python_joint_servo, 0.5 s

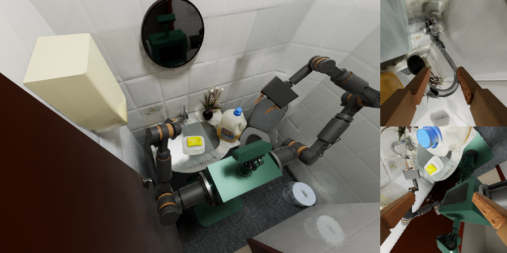R joints 61 52 156 88 159 -82 -80, 256 -243 476, -1 57 -82, -77 -53 -36, 72. L joints -53 105 111 -121 60 75 -2, 543 181 146, 67 -66 -34, 72 44 54, 33. Camera -57 300 1071, 48 -19 -86, -36 -93 0
right.servo_j([1.065, 0.905, 2.723, 1.538, 2.774, -1.436, -1.400])
right.gripper.move(0.072)
left.servo_j([-0.932, 1.825, 1.937, -2.113, 1.048, 1.316, -0.029])
left.gripper.move(0.033)

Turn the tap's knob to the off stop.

left.servo_j([-0.998, 1.801, 1.974, -2.175, 1.112, 1.333, -0.030])
left.gripper.move(0.072)
